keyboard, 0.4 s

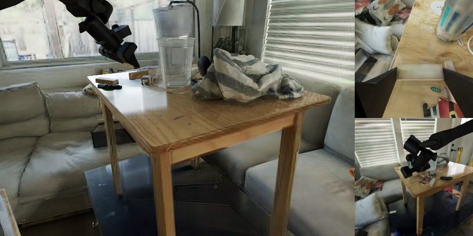R -176 139 849, 50 74 45, 66 0 -75, 72. Camera 182, -1 39 92, 100 1 0

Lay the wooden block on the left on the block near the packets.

> a2 r2 s3 x40
